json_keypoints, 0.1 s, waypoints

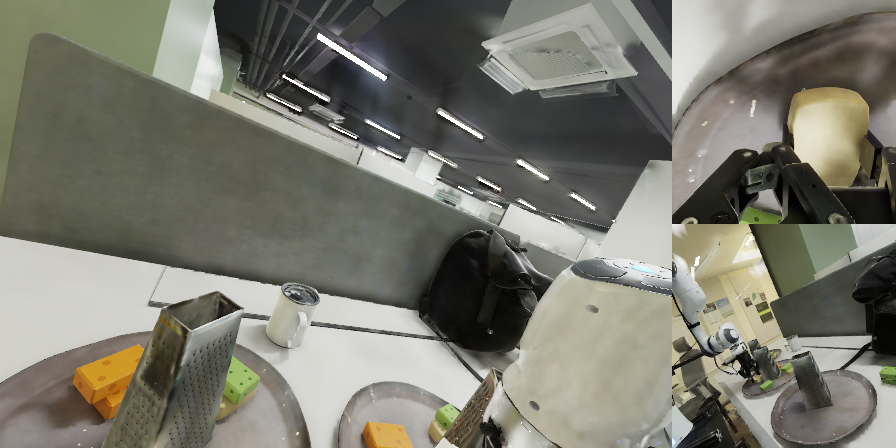R 398 183 25, 4 -17 -99, 94 34 -2, 50. Camera 312 513 346, 88 -45 -16, -37 -86 36
{"arm": {"points": [393.7, 203.5, 142.9, 365.4, 171.5, 25.5, 431.1, 195.2, 23.9]}}

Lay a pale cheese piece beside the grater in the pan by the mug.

{"arm": {"points": [392.8, 207.4, 135.8, 385.3, 185.0, 17.2, 413.2, 195.3, 17.3]}}
